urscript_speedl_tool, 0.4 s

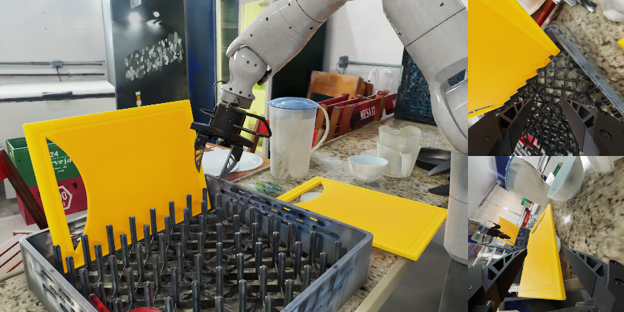R 560 387 950, -93 30 20, 36 84 40, 70. L -53 299 804, -33 94 -9, 94 33 7, 57. Camera 460, 0 31 95, 100 -1 0

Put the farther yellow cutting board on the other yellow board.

speedl(in_tool([0.000, 0.001, 0.000, 0.00, 0.00, 0.00]), a=5) # right
rq_move(56) # right
speedl(in_tool([-0.100, -0.161, 0.046, -0.02, 0.44, -0.53]), a=5) # left
rq_move(92) # left
